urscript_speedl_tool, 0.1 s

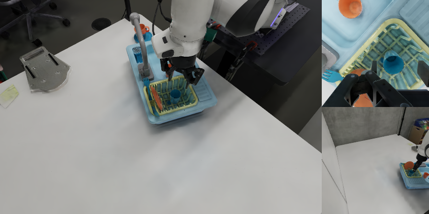R 67 505 362, 0 100 1, 88 1 -48, 64. Camera 657, 1 89 46, 100 -1 0

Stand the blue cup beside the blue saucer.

speedl(in_tool([-0.015, 0.006, 0.018, 0.00, 0.00, 0.00]), a=5)
rq_move(69)
